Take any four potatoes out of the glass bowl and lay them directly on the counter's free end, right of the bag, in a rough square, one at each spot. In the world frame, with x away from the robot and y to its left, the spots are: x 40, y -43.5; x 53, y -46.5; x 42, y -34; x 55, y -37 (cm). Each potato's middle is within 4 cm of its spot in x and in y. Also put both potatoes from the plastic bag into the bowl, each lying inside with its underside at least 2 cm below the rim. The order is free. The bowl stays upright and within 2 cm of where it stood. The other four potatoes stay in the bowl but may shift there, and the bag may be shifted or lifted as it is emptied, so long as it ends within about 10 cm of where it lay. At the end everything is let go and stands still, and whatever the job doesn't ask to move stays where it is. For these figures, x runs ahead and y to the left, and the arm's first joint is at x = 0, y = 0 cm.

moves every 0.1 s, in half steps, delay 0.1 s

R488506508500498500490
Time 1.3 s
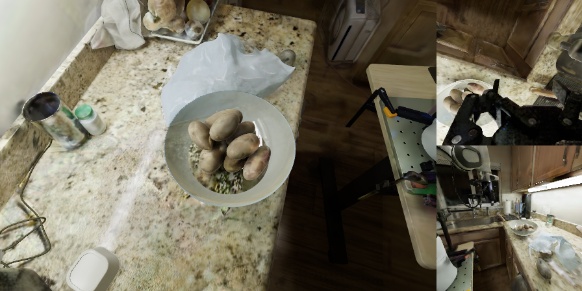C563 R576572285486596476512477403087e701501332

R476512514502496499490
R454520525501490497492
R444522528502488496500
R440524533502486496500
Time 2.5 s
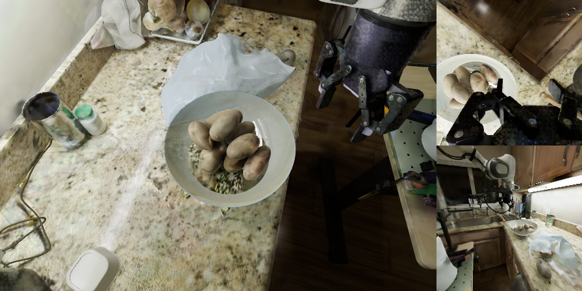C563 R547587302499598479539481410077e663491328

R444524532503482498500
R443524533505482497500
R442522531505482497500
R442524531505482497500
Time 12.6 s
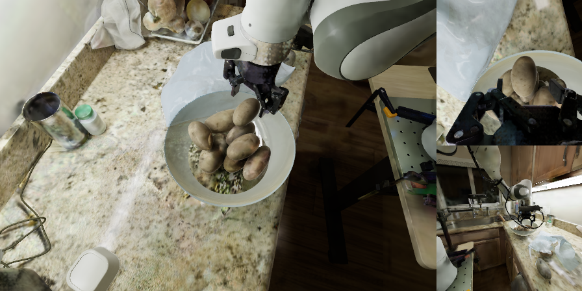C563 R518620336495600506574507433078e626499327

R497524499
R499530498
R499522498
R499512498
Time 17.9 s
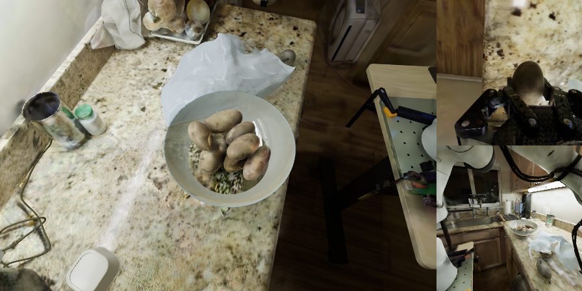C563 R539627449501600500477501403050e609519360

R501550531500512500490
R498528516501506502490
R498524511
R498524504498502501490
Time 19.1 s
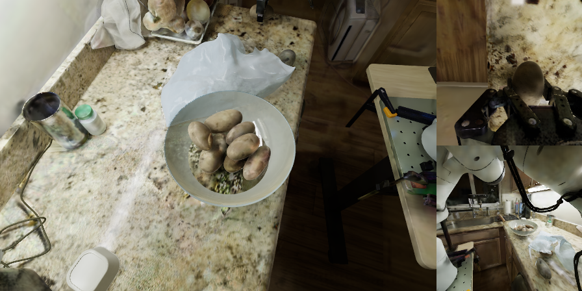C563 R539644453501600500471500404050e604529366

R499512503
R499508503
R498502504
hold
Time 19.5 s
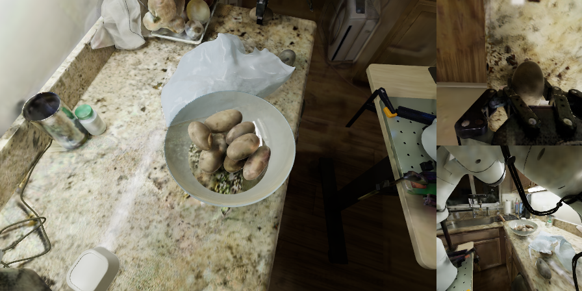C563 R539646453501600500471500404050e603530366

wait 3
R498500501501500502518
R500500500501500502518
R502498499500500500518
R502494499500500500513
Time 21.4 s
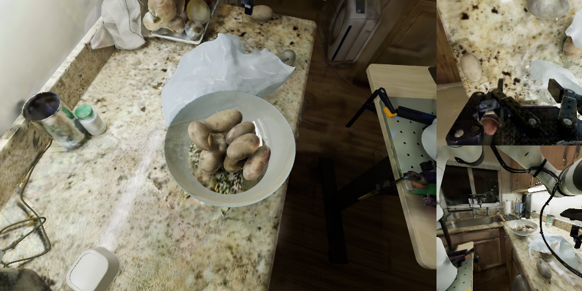C563 R526615421500600506455505411076e613509345

R480490434504512499500
R482494437504512499500
R482498440506512498500
R482498440506512498500
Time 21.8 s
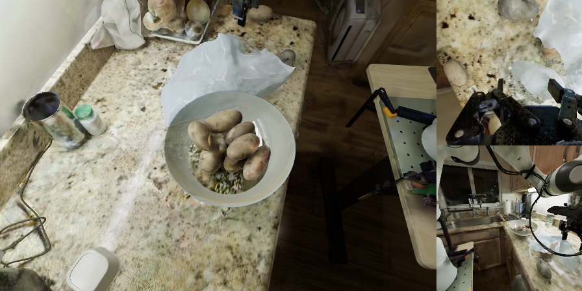C563 R521614406501600509447508416076e614507340

R481498438504512499500
R482496440504512499500
R483498442504512499500
R481498438505512497500
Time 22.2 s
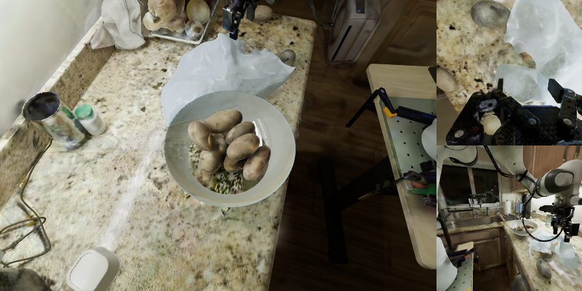C563 R515614393502599511440510421076e614506335

R482498437503512498500
R479498439504512499500
R479500439506510498500
R479500439505510497500
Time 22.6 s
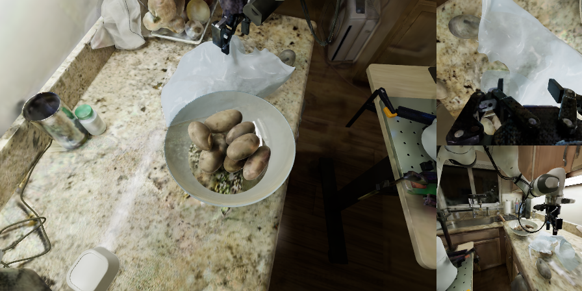C563 R511614379504599514434513426076e613506331

R479498439503512498500
R479498442503512498500
R480498441505512497500
R476500439505512497500
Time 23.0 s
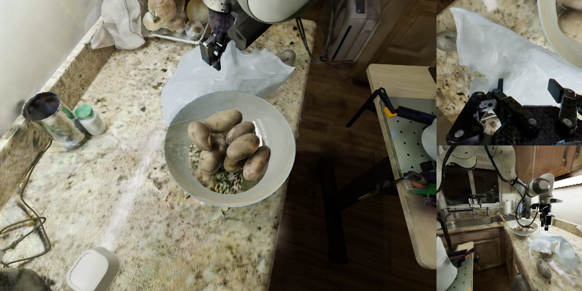C563 R506614365506599515428515432076e611508326

R477498441504510499500
R479498442504510499500
R480498441505510497500
R476498439505510497500
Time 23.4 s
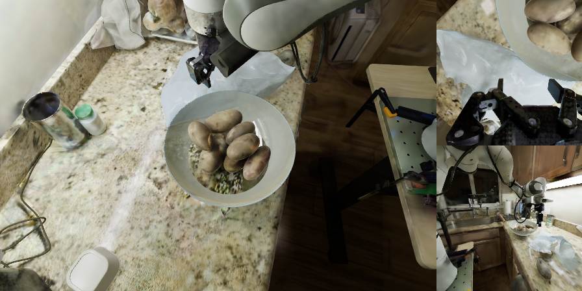C563 R501614352508598517423517438076e608511322

R476498439503510498500
R479498442503510498500
R480498444503510498500
R479500447503508498500
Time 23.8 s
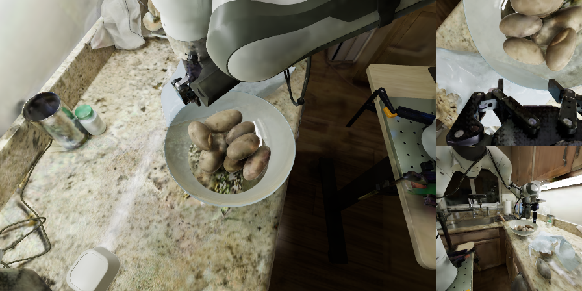C563 R496615339511598519419520444076e604515318

R489498469
R492496477500504500500
R492496477500506500500
R489498469
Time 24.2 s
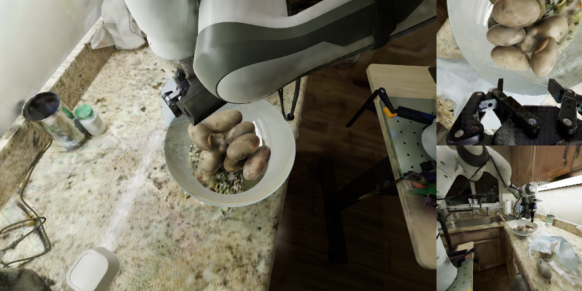C563 R494615333511597519418520446076e602517315

R493500483
R496498491
R498496489502504499500
R496496483
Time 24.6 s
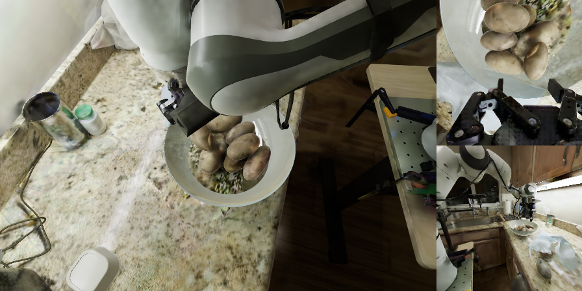C563 R492615328512597519417521448076e600520314

R495500484
R497498492
R498496494
R497496488
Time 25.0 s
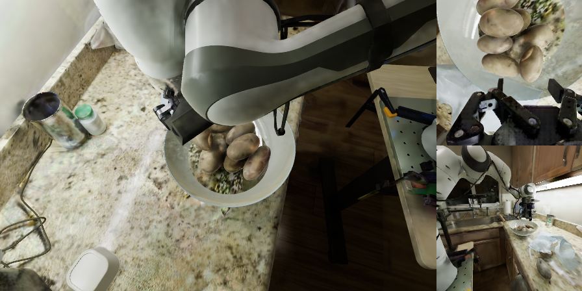C563 R491615326512597520417521448076e599521313

R497498488
R498500494
hold
hold
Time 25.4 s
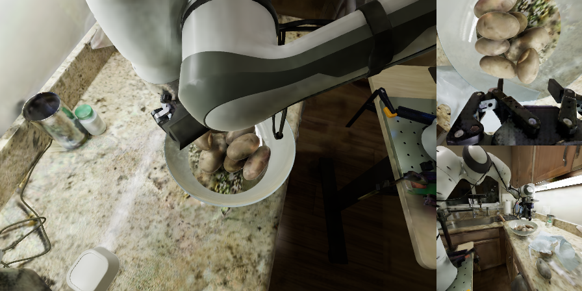C563 R491615324512597520417521448076e599522312

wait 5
R500522493498506504500
R498546487496512508500
R498564489497512509500
R498558494497510509500
R499532496496506505500
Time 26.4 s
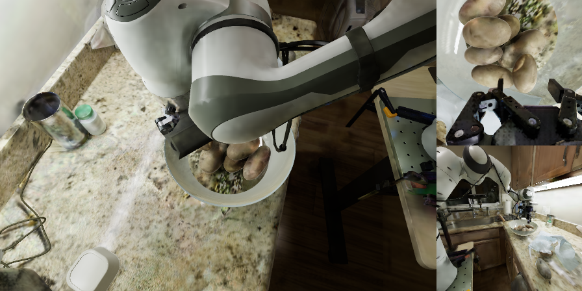C563 R490625322509598517412515456076e599522312

R500524500
R501524502
R501530504
R499522503
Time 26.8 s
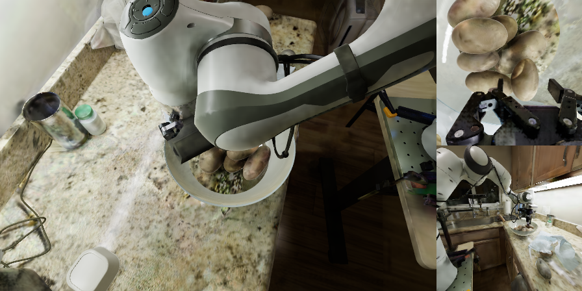C563 R491631323509598516411515457076e598523312

R498512501
R500512500
R499518503
R499518503
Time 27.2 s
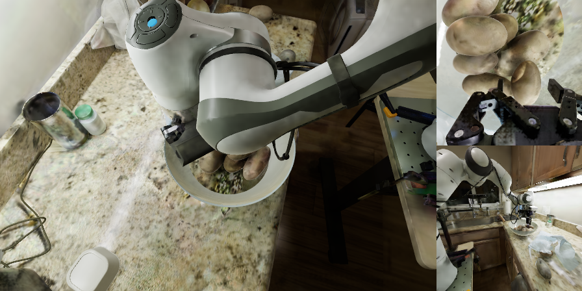C563 R491633323509598516411515457076e597524311

R498514501
R500512500
R498508501501498502460
R498506501501498502460
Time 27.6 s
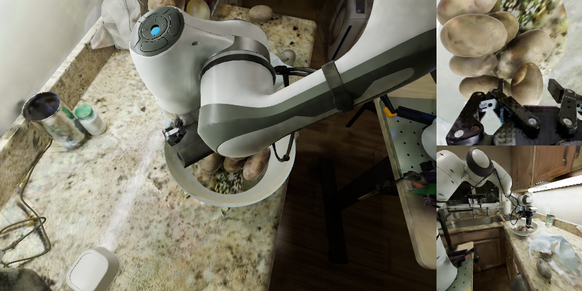C563 R491635324508598516411514456074e597525311

R500502500500500500460
R500502500500500500460
R500502500500500500460
R498502501500500500460
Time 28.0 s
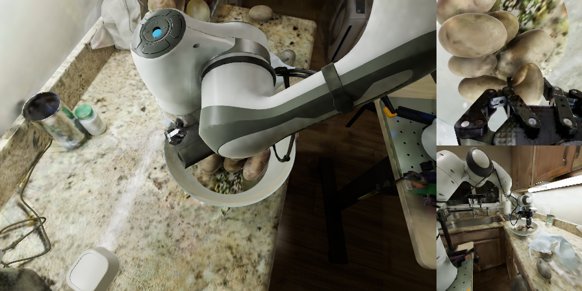C563 R491636323508598516411514456051e597525311

R498502501500500500460
R498480497500500500460
R496458493
R511418509500496500490
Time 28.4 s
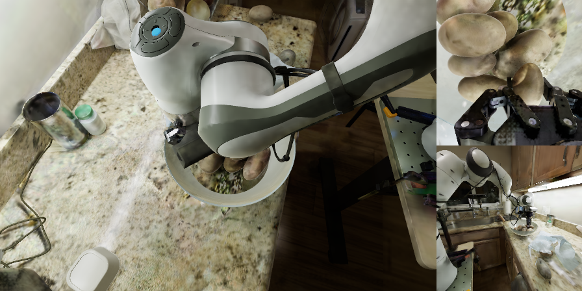C563 R490632323508598516411514456051e599522312

R527394530
R540422550498494501490
R541462552497492499490
R541496555500492500490
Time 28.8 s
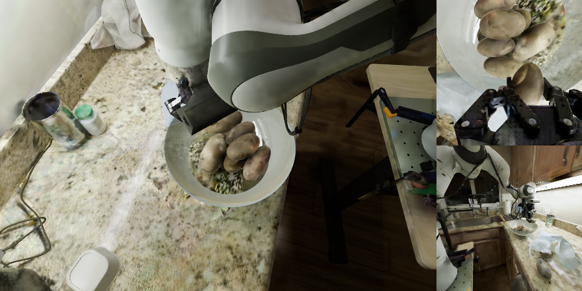C563 R497616331507599515413513452051e606513316

R538490554498490501490
R541484555498490501490
R543490558498490501490
R540500557498490501490
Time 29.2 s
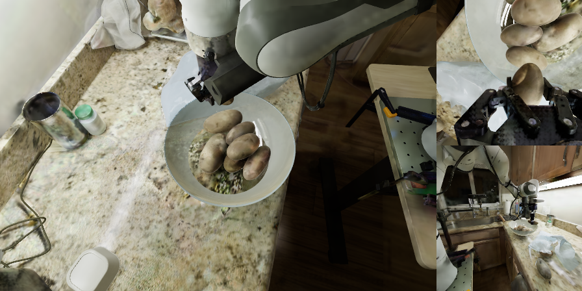C563 R505614344506599515417513446051e613507321

R540502553497490502490
R539500556498490501490
R542500556498490501490
R541502555498490501490
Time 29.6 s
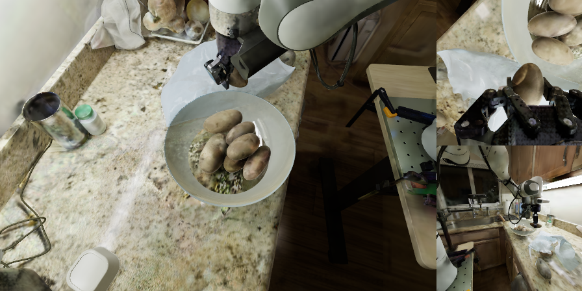C563 R512615354504599513421511440051e618503325

R541502555497488502490
R541502555498488501490
R539502556497488499490
R539500556497488499490
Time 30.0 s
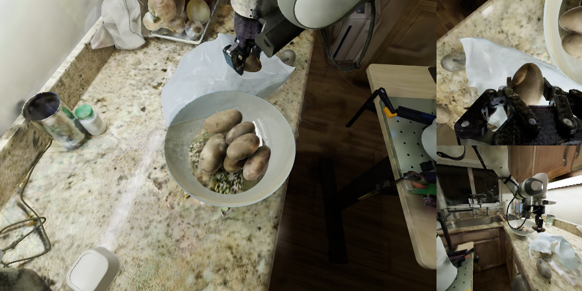C563 R521616368503599512427510432050e623500329

R539500556497490502490
R540502553497488502490
R541502552496488501490
R538502554496488501490
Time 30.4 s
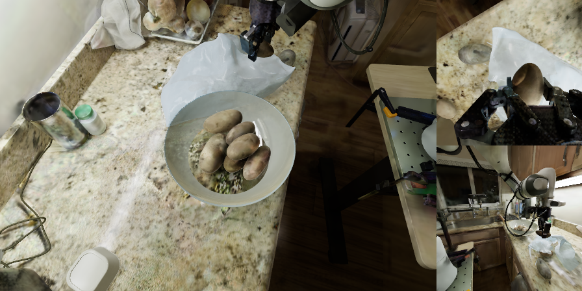C563 R529616380502599510433509426050e628498333

R538500554497488502490
R540502553497488502490
R541502552496488501490
R538502554496490501490
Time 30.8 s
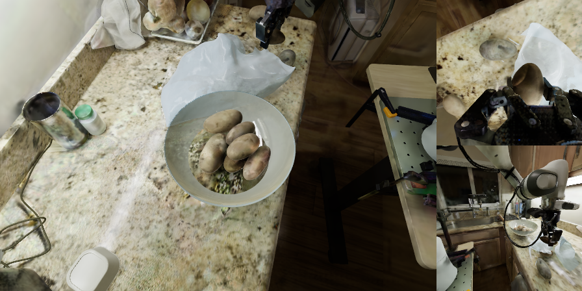C563 R538617392500600508440507420050e630497336

R538502554497490499490
R537502552497488499490
R539502551496488501490
R538500554497488502490
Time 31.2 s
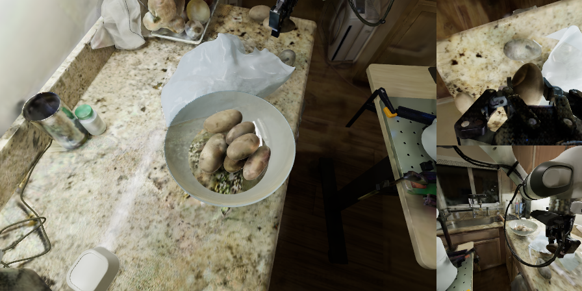C563 R546617404500600506447505415050e632497339

R539502556497488502490
R537502552497490499490
R538504554497490499490
R535504553497490499490
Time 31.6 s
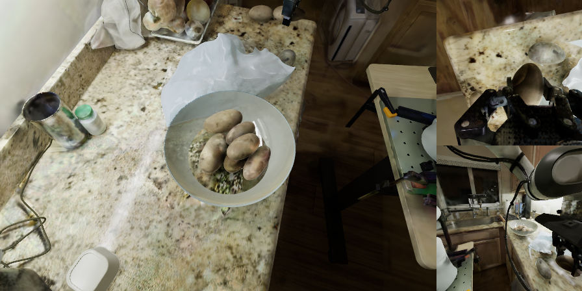C563 R554618416500600505454504411050e632497342

R536504555496490501490
R536506555496490501490
R535510553497490499490
R534518552497490499490
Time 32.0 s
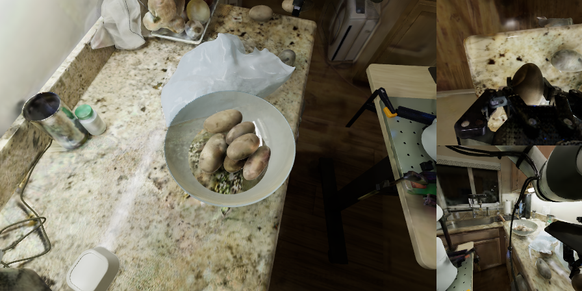C563 R562619427500600503460503408050e631498345

R531522551497492499490
R531532551497492499490
R528538546497492499490
R520548534498492501490
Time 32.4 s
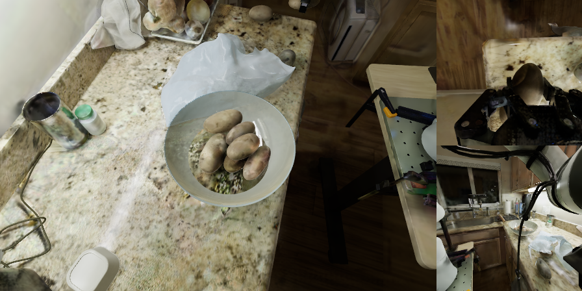C563 R569625437501600501467501406050e626502349

R513552527498494501490
R504532514
R500526507
R499526503
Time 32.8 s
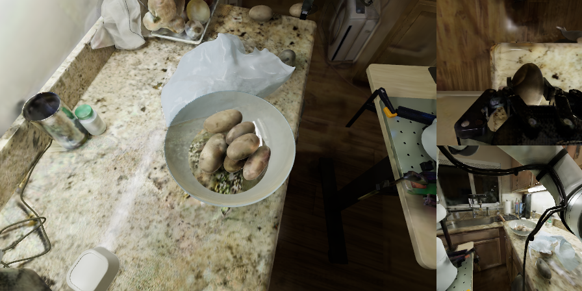C563 R572634442501600500470501405050e621506354

R502532503498498501490
R501530504
R496518501
R497516499
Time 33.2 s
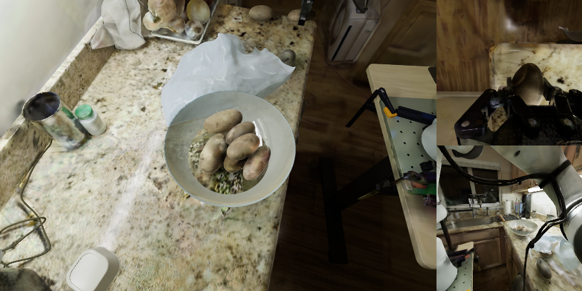C563 R573640443501600500471500404050e619508356

R500514500
R500512500
R500510500
R498514501
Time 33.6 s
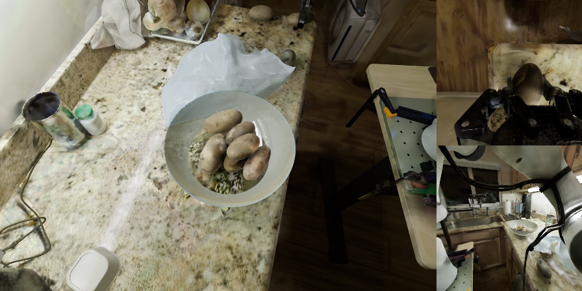C563 R572643443500600500471500404050e617510357

R498514501
R498510501
hold
hold
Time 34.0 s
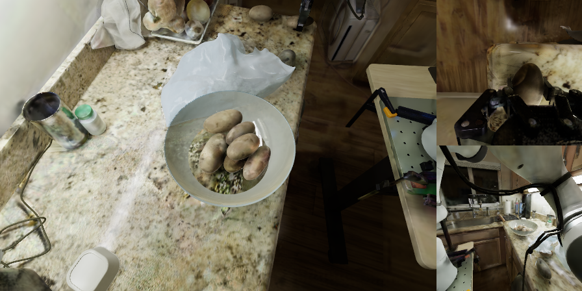C563 R572645443500600500471500404050e616511357

hold
hold
R500498500500500500518
R500498500500500500518
R500496500500500500518
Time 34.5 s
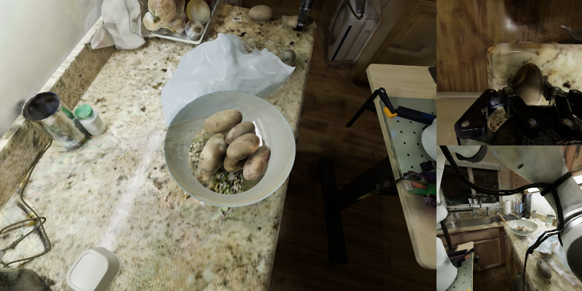C563 R572645443500600500471500404056e616511357

R501496497500500500513
R502476499
R503456498
R498436487500494500500
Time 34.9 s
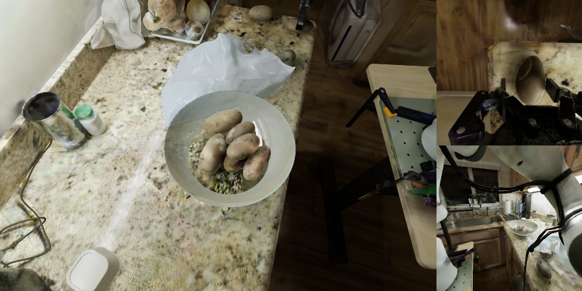C563 R572640443499600500471500404068e619509356

R493432476501488497500
R490446463501476497512
R488460460501468497512
R490472459500464500510
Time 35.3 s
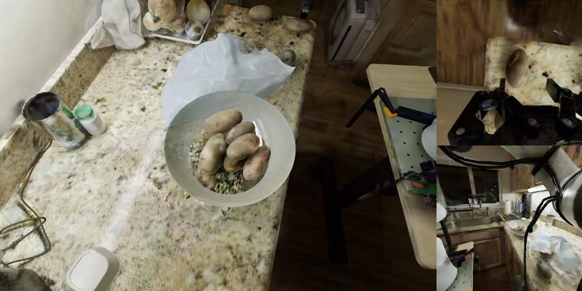C563 R569628437500600500488500401080e625503351

R489474462500462500500
R489478462500464500500
R489484462502466499500
R488492460502464499500
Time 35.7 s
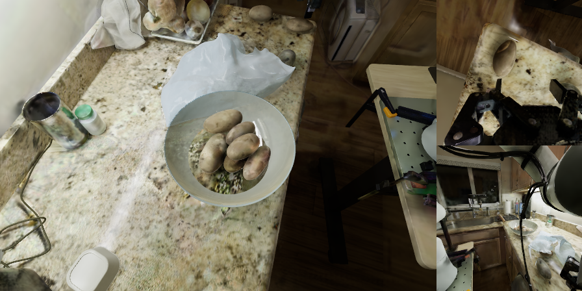C563 R566623429500600500516500401081e631499347

R485494459500464500500
R486494461500464500500
R486494461500464500500
R487496458500464500500
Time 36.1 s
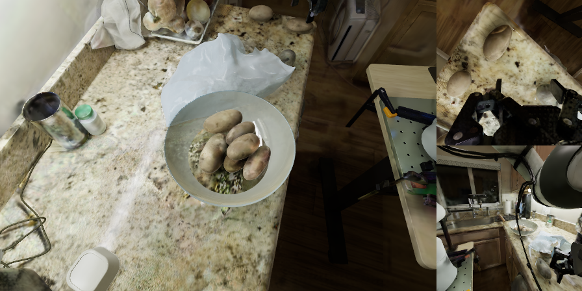C563 R563622421500600500540500408081e633498345

R486498461500466500500
R487498463502468499500
R486498461502468499500
R490500466500474500500
